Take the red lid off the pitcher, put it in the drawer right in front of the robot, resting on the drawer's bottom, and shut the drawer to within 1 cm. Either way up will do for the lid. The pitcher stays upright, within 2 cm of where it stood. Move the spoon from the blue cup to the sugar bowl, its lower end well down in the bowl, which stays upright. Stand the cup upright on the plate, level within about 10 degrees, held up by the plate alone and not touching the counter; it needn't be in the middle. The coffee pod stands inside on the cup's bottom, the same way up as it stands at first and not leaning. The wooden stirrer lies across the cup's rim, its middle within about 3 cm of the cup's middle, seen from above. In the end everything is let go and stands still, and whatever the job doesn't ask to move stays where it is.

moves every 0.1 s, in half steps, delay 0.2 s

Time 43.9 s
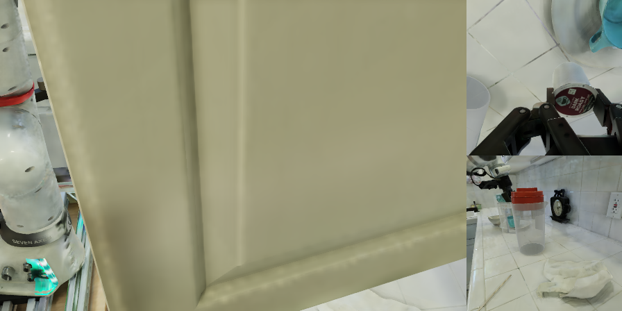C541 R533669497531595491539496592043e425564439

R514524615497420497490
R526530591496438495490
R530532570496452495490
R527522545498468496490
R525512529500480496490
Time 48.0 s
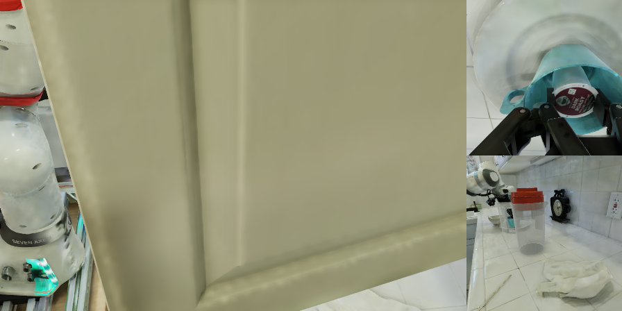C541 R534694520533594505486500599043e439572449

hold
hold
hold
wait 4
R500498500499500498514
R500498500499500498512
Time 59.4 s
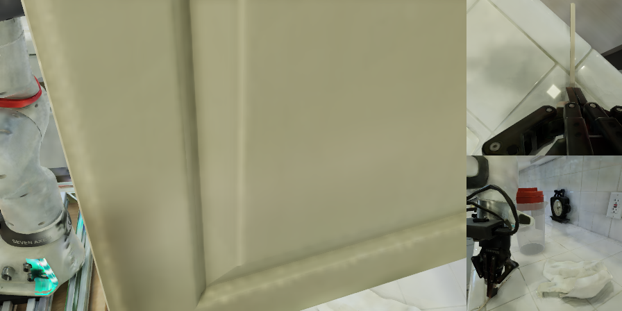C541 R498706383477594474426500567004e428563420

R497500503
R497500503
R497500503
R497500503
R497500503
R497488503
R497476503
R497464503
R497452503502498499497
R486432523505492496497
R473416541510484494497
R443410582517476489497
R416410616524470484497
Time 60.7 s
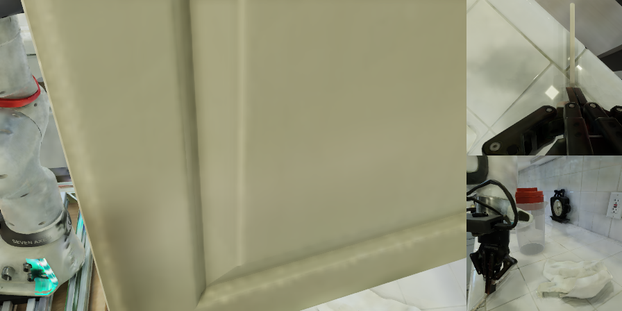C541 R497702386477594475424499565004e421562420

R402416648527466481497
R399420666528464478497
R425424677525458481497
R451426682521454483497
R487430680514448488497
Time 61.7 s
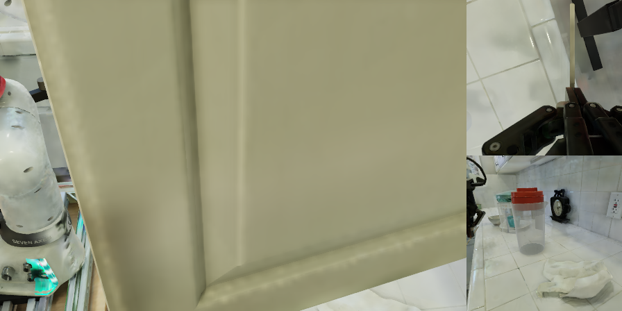C541 R485682449501599488401502514004e389561418

R606458666490448508497
R612468670490452508497
R617478671489458509497
R619484672486464508497
R626490671485470506497
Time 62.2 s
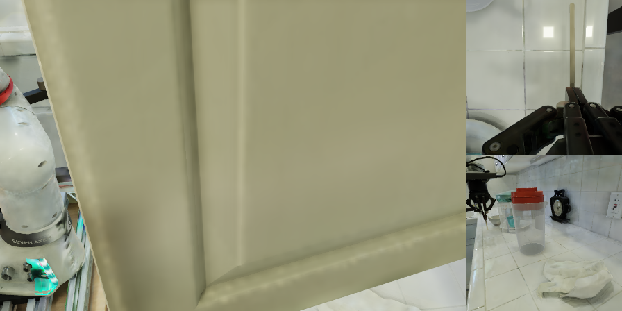C541 R498675476504599484401502485004e405560427

R631494669482474503497
R635502661480480499497
R634506655479486496497
R624510635481494495497
R613510618482500492497
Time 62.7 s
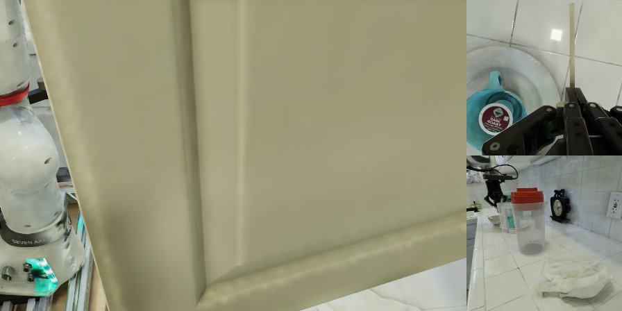C541 R517676508507597475405499468004e428568448

R592506588486504493497
R576500564489506494497
R554492536492506497497
R540484518497504497497
R531480507
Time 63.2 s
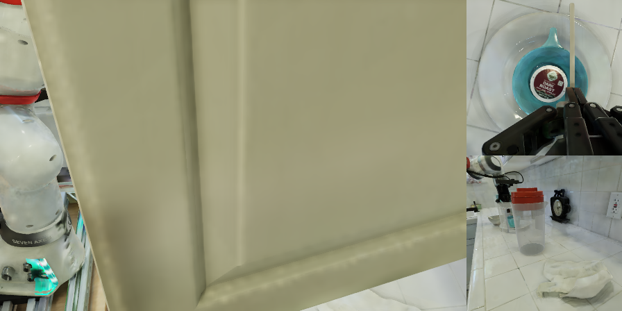C541 R527680522510594468405499468004e440578461

R527478502
R523478499
R521480498
R519486499
R513494499
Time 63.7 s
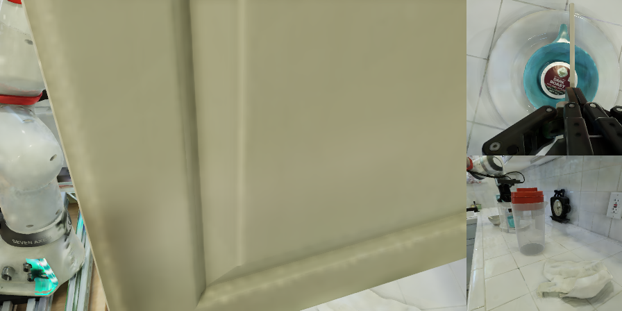C541 R530679523510594468405499468004e442580463

R506500500
hold
hold
hold
hold
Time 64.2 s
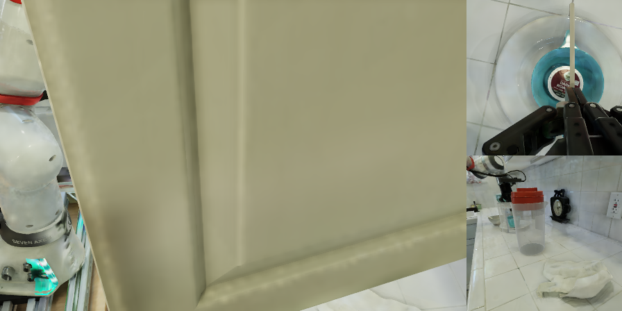C541 R532678523510594468405500469004e443581463

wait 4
R500516496
R499534492
R499544492
R498548494
R500546500
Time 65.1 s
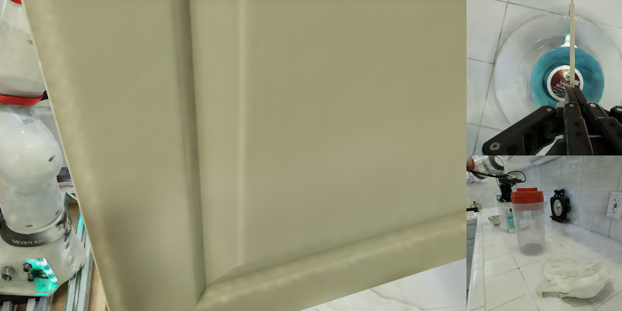C541 R531680522509594467405499470004e444582463

R501540502
R502528504
R501518502
R501512502
R501510502
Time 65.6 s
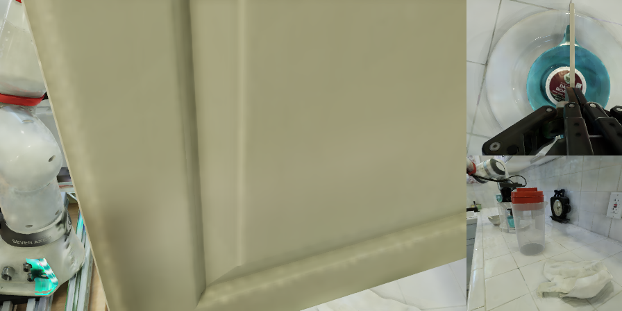C541 R531685522509594466405498470004e445583464

R501510502
R501510502
R498508501
R497504497
R497500497
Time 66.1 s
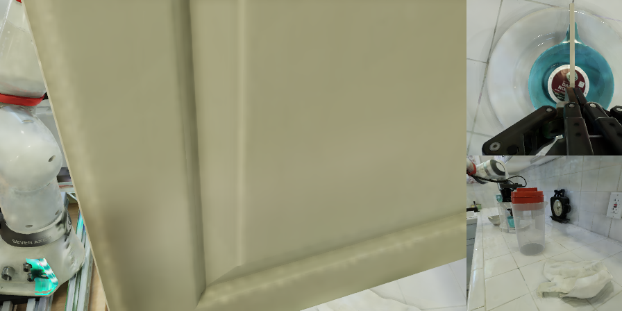C541 R532687522510594467405499469004e445583464

R497496497
R497494497
R497494497
R498494496
R499496498
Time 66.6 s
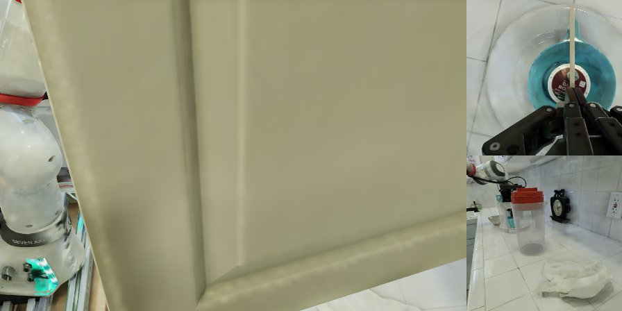C541 R531687522510594468405500469004e445583464

hold
hold
hold
hold
R500502500498502501519
R500502500498502501519
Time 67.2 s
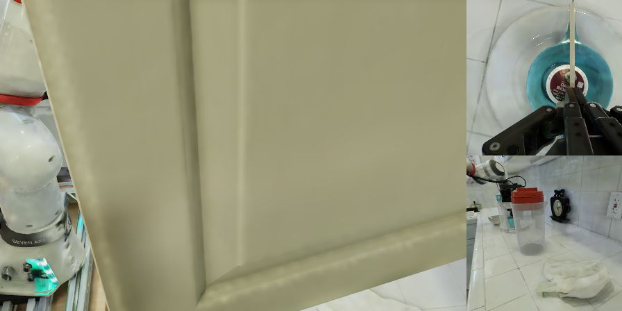C541 R531686522510594468405500469004e444583463

R500502500498502501517
R500502500498500501507
hold
hold
hold
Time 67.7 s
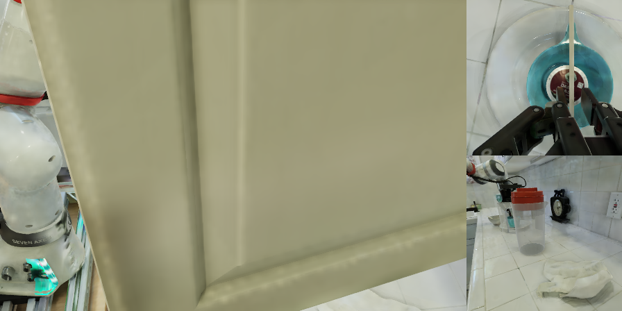C541 R531686522510594467405500470022e444583463

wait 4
R503480503
R503458503
R485440491501512491533
R467430477502524484533
R417448445505542474530
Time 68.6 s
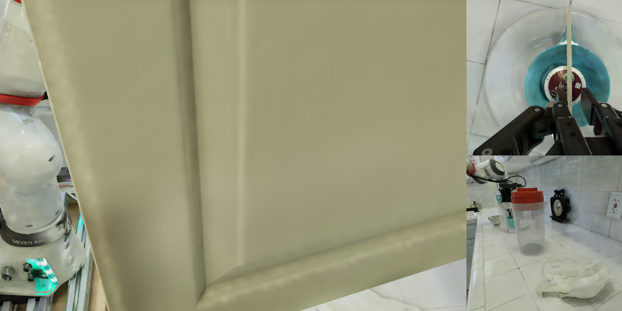C541 R531683522510594467404501472030e441580462

R375468415506552467521
R343496391508556462512
R327516378511556459500
R320530370515556457500
R321536368518554458500
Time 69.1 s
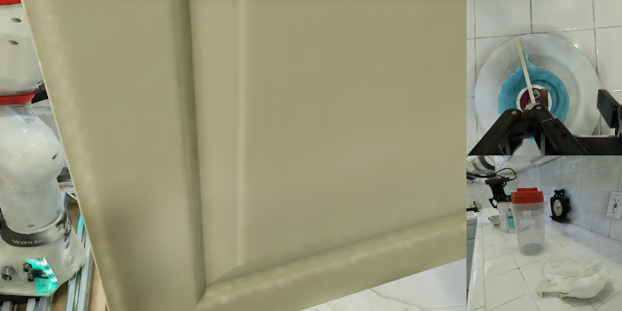C541 R511681510517591463402520506056e429570453

R325542368518554458500
R332546368518554460500
R341552368516554459500
R348558370516554459500
R361568371514554460500
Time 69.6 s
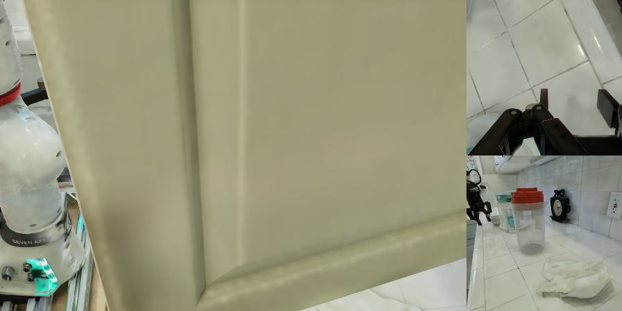C541 R485690489523589460417539539056e413561439

R374578370514554460500
R398594371513556458500
R419606371513558453500
R456600397516548459500
R482594425518538465500
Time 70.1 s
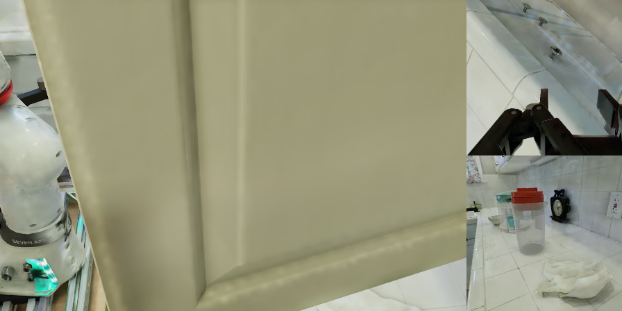C541 R462708463531582453453557568056e406560433

R499588451518530471500
R507588465517528474500
R520594475520524475500
R534600482524524473500
R536590494522518480500
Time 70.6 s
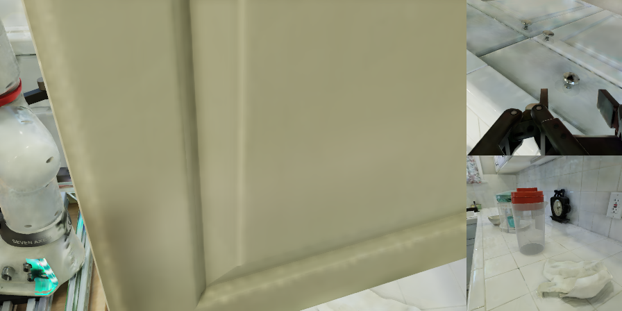C541 R464722451543578454480558579056e417563441

R530578501519516488500
R517554506511510495500
R506534509508506499500
R501518508
R498508505
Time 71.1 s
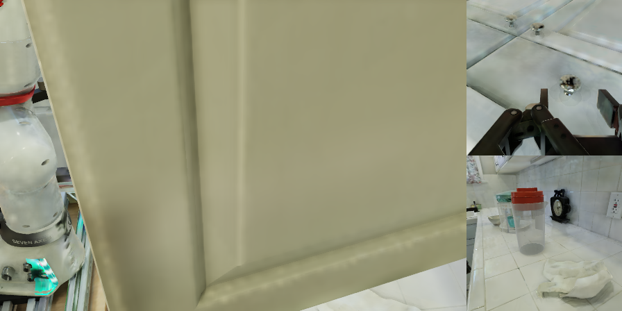C541 R469732450546577457491553585056e430568448

R497504503
R496504502
R494504502
R494504500
R493504503
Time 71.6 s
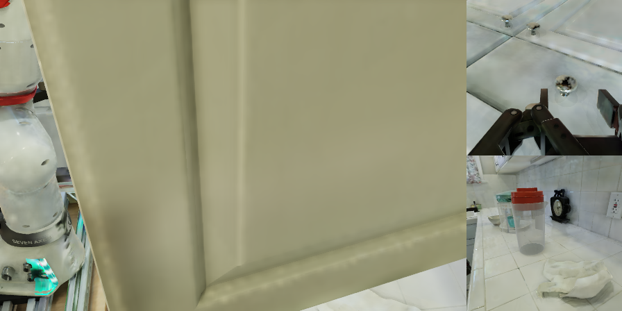C541 R470732450546577457492552585056e432569449

R493504503
R493502505
R494502502
hold
hold
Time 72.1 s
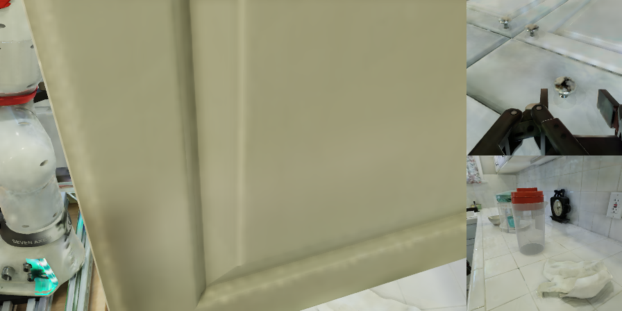C541 R469733451546578458491551585056e433569449

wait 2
R512516487
R522534474
R530548466
R535556464
R534552473
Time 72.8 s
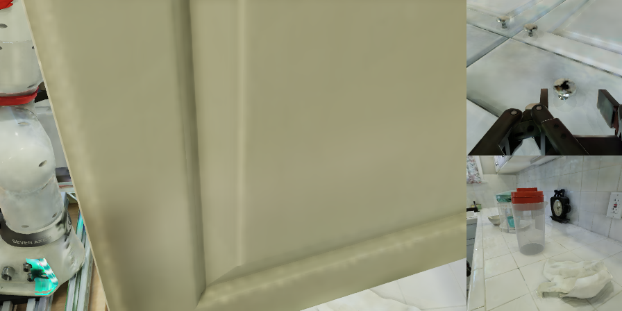C541 R471736448546579459491550586056e437571450

R531546481
R523532488
R519520494
R516510496
R516504498
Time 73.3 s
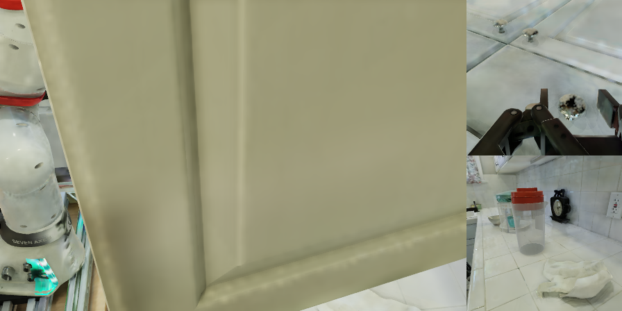C541 R473742445545579458491550586056e444576451

R514500497
R514500497
R511500495
R509500496
R506500498
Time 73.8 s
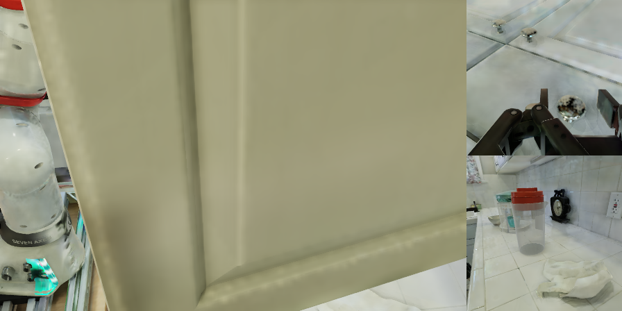C541 R475743445545579458491550586056e445577452

hold
hold
hold
hold
R500498500498500501460
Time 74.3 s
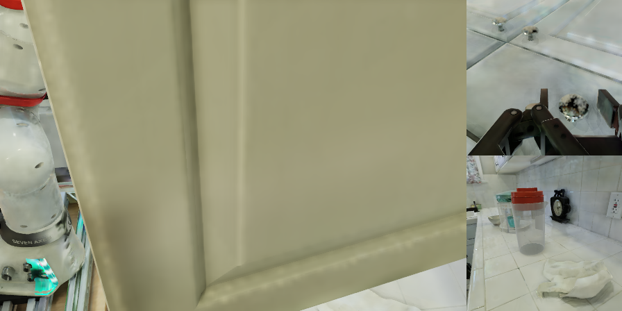C541 R475743445545578458491551586056e445577452

R500498500498500501460
R500498500498500501460
R499498498498500501460
R497498499498500501468
R497498499498500501469
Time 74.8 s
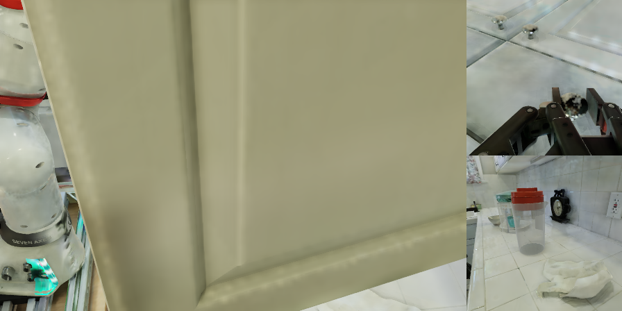C541 R476743445546578458491551585032e445577452

R497498499498500501469
hold
hold
hold
hold
hold
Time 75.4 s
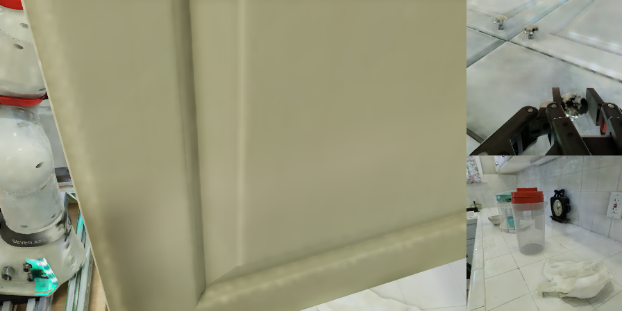C541 R476743445546578458491551585032e445577452

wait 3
R481500497503502501490
R464500495503504503490
R446500494504506505490
R425500492507508508490
R412500490510510509490
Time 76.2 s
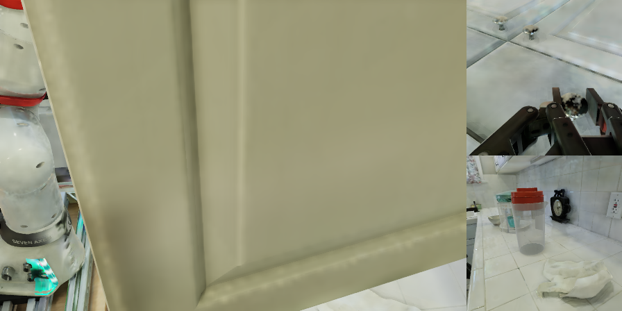C541 R474743445545578457491552585032e444577453

R405500489512512508490
R400500489513514510490
R400500489513516510490
R409500489515516509490
R421500491514516507490
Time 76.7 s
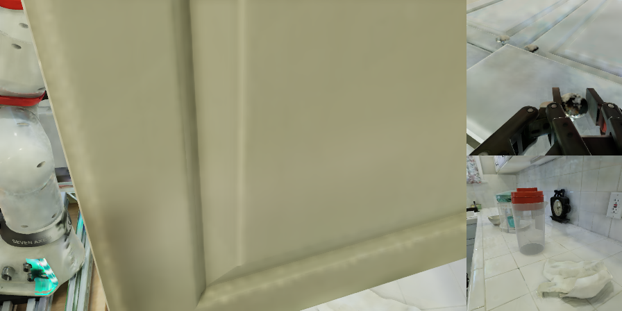C541 R464743444542580457491551586032e443576453

R439498493513514505490
R455498495511514506490
R465498495510512504490
R470498495510512504490
R472498496510512504490
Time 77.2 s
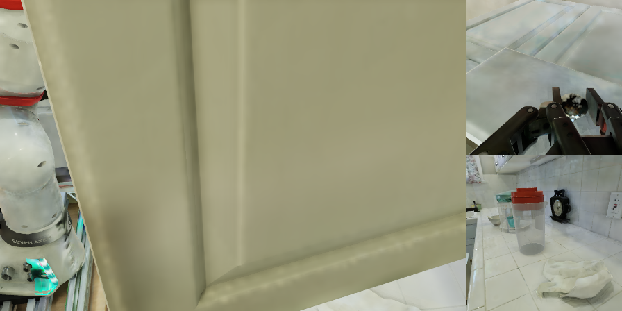C541 R457743443540581458491549587032e441575453

R472498496510512504490
R477498496510512503490
R483498496507508501490
R495498498504504500490
R504498498
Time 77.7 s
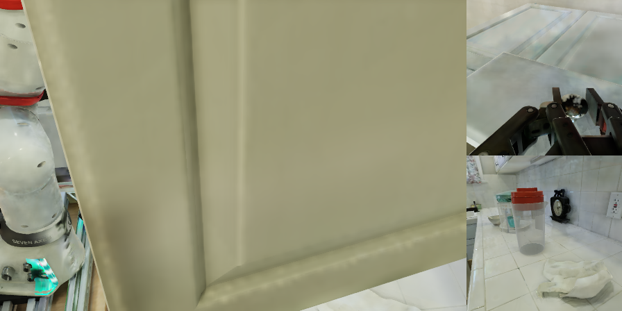C541 R454743443536584459494546589032e441575453

R508498499
R510498498
R510498498
R510498498
R510498498
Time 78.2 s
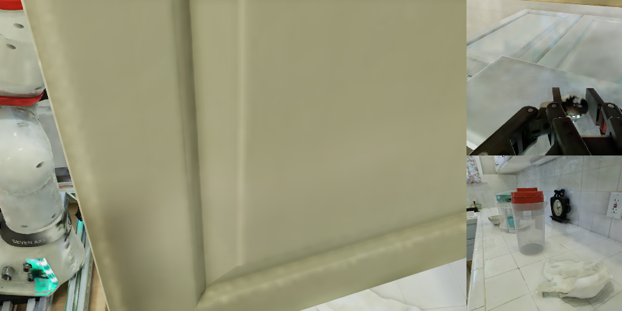C541 R453743443535584460495545589032e441574452

R510498498
R510498498
R510498498
R504498498
R500498500
R500498500497498499519
R500498500497498499519
